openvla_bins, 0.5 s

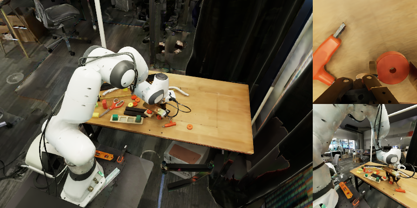R 22 79 1395, -2 67 74, -82 -44 37, 35. Camera 1138, 0 -66 -75

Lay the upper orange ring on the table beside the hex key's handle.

128 131 132 128 128 128 1
